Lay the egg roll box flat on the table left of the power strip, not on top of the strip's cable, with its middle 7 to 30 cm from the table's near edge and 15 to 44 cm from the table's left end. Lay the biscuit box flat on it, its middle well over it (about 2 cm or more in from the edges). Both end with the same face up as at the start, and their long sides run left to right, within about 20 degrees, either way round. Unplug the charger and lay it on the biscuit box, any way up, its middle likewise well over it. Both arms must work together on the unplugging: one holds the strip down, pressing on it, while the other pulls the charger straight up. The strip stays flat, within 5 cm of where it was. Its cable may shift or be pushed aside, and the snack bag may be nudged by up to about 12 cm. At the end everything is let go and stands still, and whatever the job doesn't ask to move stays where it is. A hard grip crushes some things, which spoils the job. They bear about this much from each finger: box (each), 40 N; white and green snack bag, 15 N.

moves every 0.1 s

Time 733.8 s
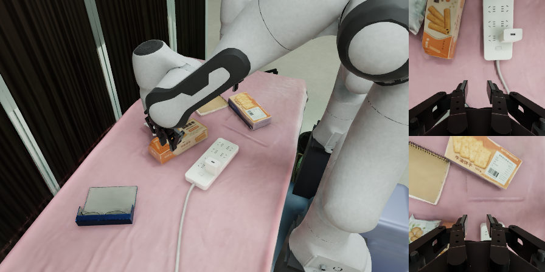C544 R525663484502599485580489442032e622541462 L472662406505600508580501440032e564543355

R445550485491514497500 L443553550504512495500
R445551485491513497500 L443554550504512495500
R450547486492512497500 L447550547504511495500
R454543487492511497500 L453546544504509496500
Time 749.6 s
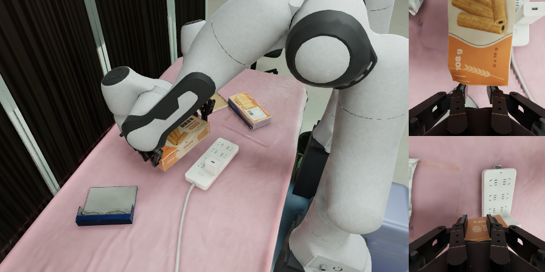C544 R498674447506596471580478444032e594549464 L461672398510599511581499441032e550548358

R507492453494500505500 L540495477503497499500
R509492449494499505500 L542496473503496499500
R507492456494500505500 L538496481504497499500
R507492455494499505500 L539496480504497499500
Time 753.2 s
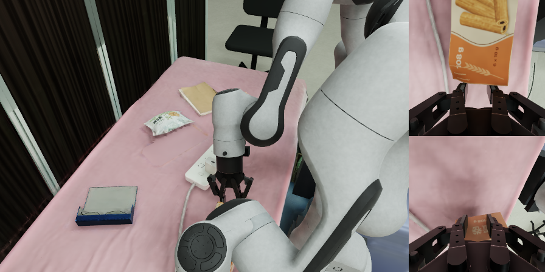C544 R522688366506587450595480476032e585555446 L504683307501599515597502476032e578541336

R495541483496501500500 L514552514503501497500
R495534485496501500500 L513547514502502496500
R494527486496501500500 L512540513501502496500
R494521487496501501500 L510534511502502497500
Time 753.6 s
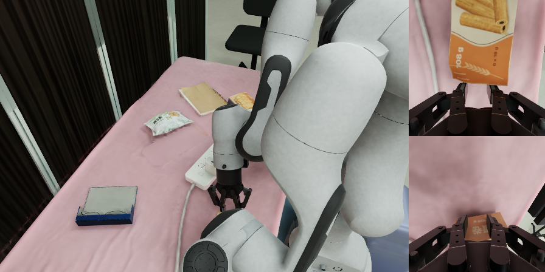C544 R523700366506586450595479476032e577562445 L505696307501599515597502477032e564543336

R493518488496501501500 L508530510502502497500
R496509498496501501500 L505521501502502497500
R499502508496501501500 L503513492502502497500
R502498518497501501500 L499505484502502498500
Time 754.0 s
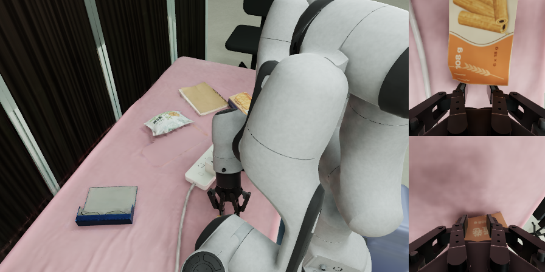C544 R522703366506585448595479476032e574565446 L505701305503599516597500476032e555545336

R505498528 L497500477
R507483528 L497483477
R510469527 L500468480
R513454524 L502454485
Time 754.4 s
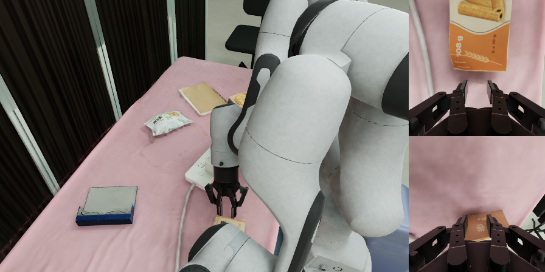C544 R520699368504584446595479476032e576563449 L504698300506598517597499474032e557545335

R515444522 L502443491
R517456522 L501453498
R517473523503501499500 L503467500501499503500
R518491524503501498500 L506483500
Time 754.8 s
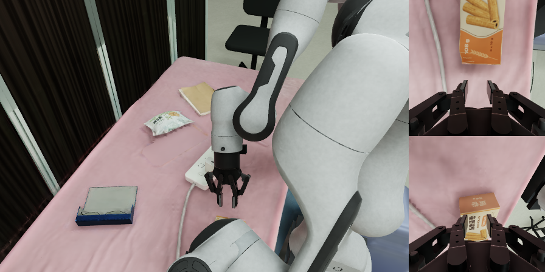C544 R520685368503584445595481477032e585555449 L502685299504598518597501475032e569542334

R517503523503501497500 L509495499
R515508521502501497500 L510500499
R512507519502501497500 L510501499
R510504516 L508500499
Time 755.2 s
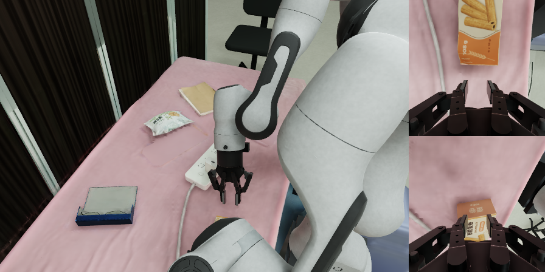C544 R523687372505585447595479476032e587554450 L503685299505598518597499475032e571542334

R506499510 L505498499
R503496505 L502497499
R501495500 L499497499
R501496498 L498498500
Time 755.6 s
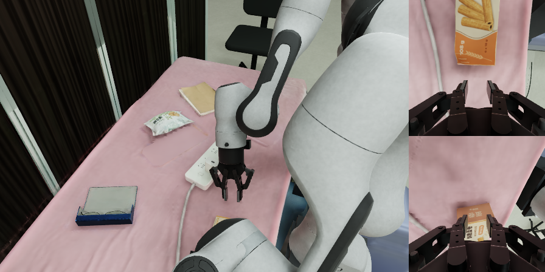C544 R524686374505585447595479476032e588553450 L504685299505598518597500475032e572542334

R500498498
hold
R499502500
R499503500
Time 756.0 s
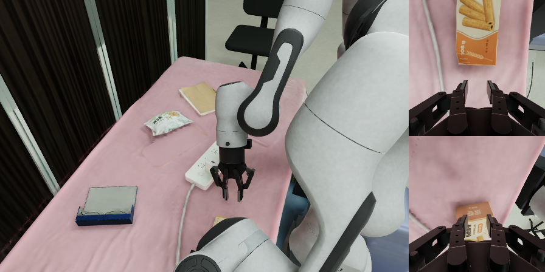C544 R524686374505585447595479476032e589552450 L504684299504598517597501475032e573542334

R499503500
R499502500
R499502500
R498502500
R498502500
R498502500
R499502499
R499502499
R499502498
R499502498
R499501498
R499500498
R498500498
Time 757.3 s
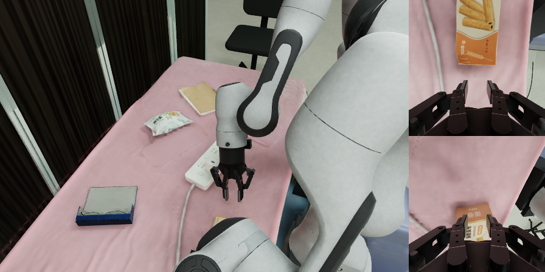C544 R524686374505585447595479476032e588553451 L504684299504598517597501475032e573542334

R498499498
R498499498
R493497509 L496499511
R489496521501499500500 L493497522499499499500
R482492542502498500500 L487493544
R476488561503497500500 L483489561499498498500
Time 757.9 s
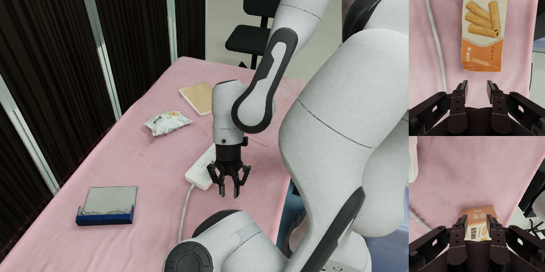C544 R521686379505585447595479476032e588552452 L501685305506598516597498476032e573541335

R473484575504496500500 L481485573500498499500
R472480581505496500500 L481482578500497499500
R475479582506495500500 L484480578501497500500
R478480580506495500500 L487479578501496500500
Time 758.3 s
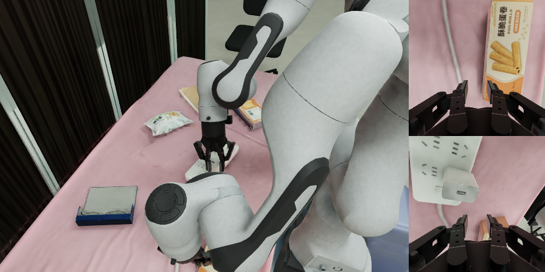C544 R510683402506586450595480478032e590551458 L493682328508599513597495477032e573541339

R482482578506494500500 L493480578502495499500
R485484578507493500500 L497481579503494499500
R488486580507492500500 L503482580504493498500
R491488581507491500500 L507483580503492498500
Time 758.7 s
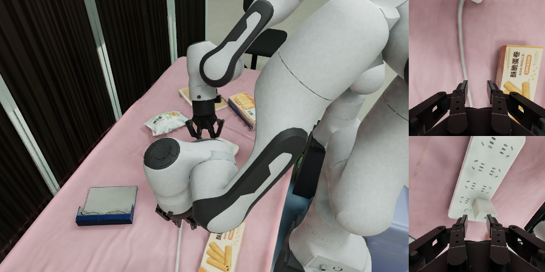C544 R503679425508588454597482483032e591550463 L491680351508599513598494482032e574541342

R495489581507491500500 L513485580503491497500
R499491581507490500500 L518486579503490497500
R504493579507489500500 L524488577503490497500
R507495577507489499500 L529489574503489498500
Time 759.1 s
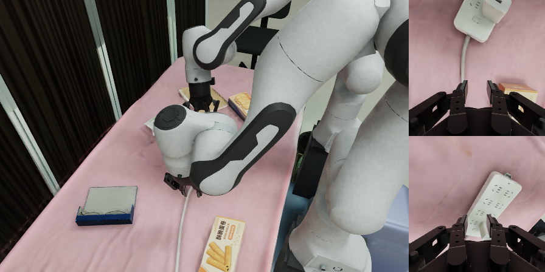C544 R501678449510590459598484491032e591551468 L495678376510598514599491490032e575541346

R511497574508488499500 L535491571503488498500
R514499571508488499500 L540493569503488498500
R518501567507487499500 L546495564503487499500
R522503564507487499500 L550497561502487499500
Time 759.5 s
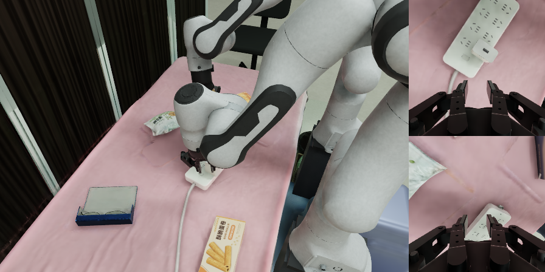C544 R504678469513593465599486501032e592551472 L505679398512598515599488501032e577540349

R525505561506487499500 L553498557502486499500
R527506560506487500500 L554499555502486499500
R530506558506486500500 L554499554503486499500
R532507557507486499500 L554500553503487499500
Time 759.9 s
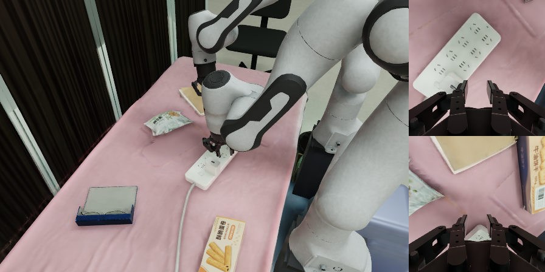C544 R509680487515594470598488514032e593551476 L522681417512598517598486513032e580541352

R535508555507487499500 L553501554502487499500
R536508553507487499500 L552503554502487499500
R536508552507487500500 L550506556502486498500
R535508553507487501500 L549508558502486497500
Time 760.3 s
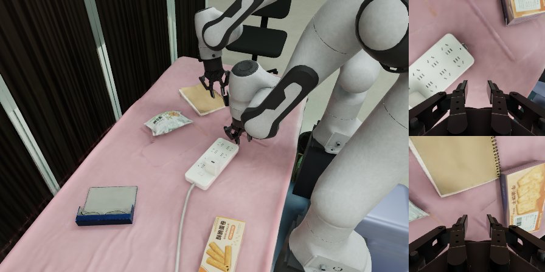C544 R517682502518595476596489526032e594551479 L539681434509598520596486524032e582541356

R535508553507487501500 L548509561502486496500
R535507552507487501500 L547509565502486496500
R535507551507487502500 L546510568502486495500
R535507550507487502500 L546510568502487496500
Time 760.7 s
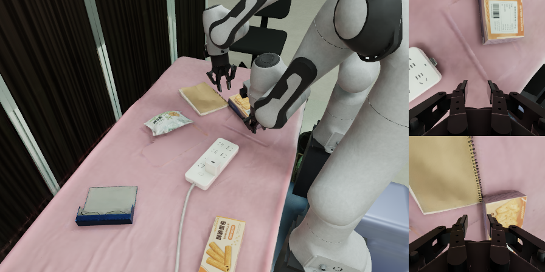C544 R525685517518597482592490537032e596551482 L555683451509597522592483537032e579543364

R533506545506488502500 L539510562502489496500
R531505540506489501500 L534509556502490496500
R525504530505492501500 L524508544501492497500
R521503523505493500500 L515506535501493498500
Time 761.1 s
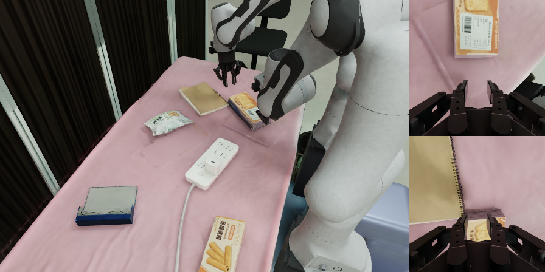C544 R531687529517598486589491545032e597551484 L567686466510597524587480544032e574546374

R515501514504495500500 L504503523500495499500
R511501508504497499500 L496500514500497500500
R509500504503498499500 L492498508
R509500503503498499500 L491497505
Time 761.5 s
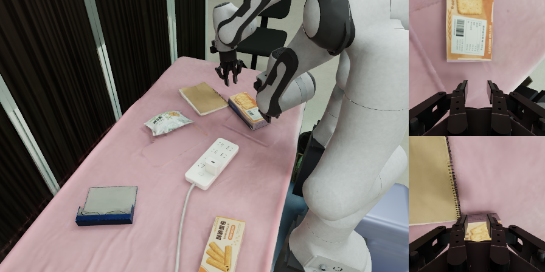C544 R532687531517598487588492547032e598551485 L569687470510596524586479547032e573547377

R509500503503498499500 L492497504
R509500503503499499500 L493497504
R508500503503499499500 L494497504
R506498501 L496498503
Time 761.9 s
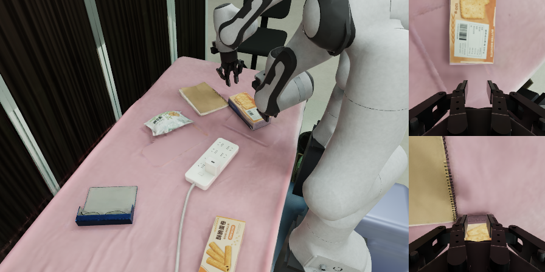C544 R534688532518598489586490549032e598551485 L567687471509596525586480547032e573547377

R503497499
R501496498
R500495498 L501501499
R500496499
